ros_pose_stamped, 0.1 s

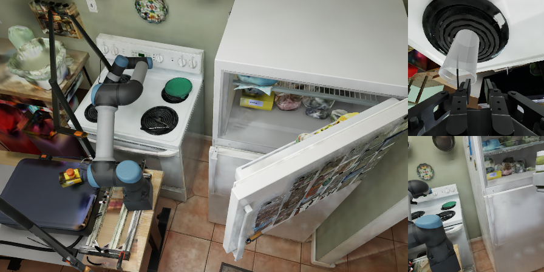R -238 575 133, -58 -41 -71, 65 -75 -10, 22. Camera 326 -713 1481, 4 58 -81, 100 -6 0
pose: {position: {x: -0.2384, y: 0.5754, z: 0.1333}, orientation: {x: 0.858, y: 0.342, z: -0.372, w: 0.088}}
gripper: {position: 0.0222}

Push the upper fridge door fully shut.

pose: {position: {x: -0.2267, y: 0.5840, z: 0.1451}, orientation: {x: 0.840, y: 0.332, z: -0.417, w: 0.099}}
gripper: {position: 0.0224}
